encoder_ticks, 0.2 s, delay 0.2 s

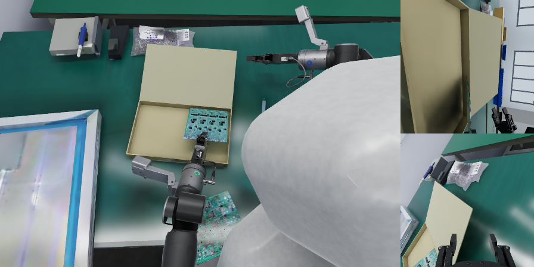R joints -16 43 19 -88 75 41 19, 473 -393 99, 80 42 -43, 2 -73 -68, 52. L joints 2 16 43 -105 -102 5 24, 376 -113 68, 58 -73 -37, 26 -27 93, 3. Camera 41 178 852, 39 -32 -87, -63 -78 0
1870,2539,2261,1049,2901,2511,2264,52,2068,2225,2542,854,890,2107,2317,3

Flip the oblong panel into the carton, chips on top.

1870,2539,2261,1049,2901,2511,2264,53,2070,2223,2545,884,896,2112,2289,0
